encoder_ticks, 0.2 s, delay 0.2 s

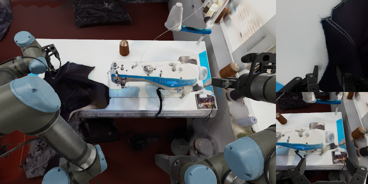R joints -72 -54 -112 -77 84 16, 373 -353 418, 48 2 -88, 0 -100 -2, 87. L joints -61 -121 -99 -50 92 86, 604 490 19, -1 0 -100, -84 -54 0, 42. Camera 148 3 962, 31 -5 -95, -1 -100 5
1223,1434,772,1166,3000,2232,87,1353,674,923,1483,3091,3030,42

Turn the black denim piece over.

1223,1434,772,1166,3000,2232,87,1352,675,917,1489,3091,3029,0
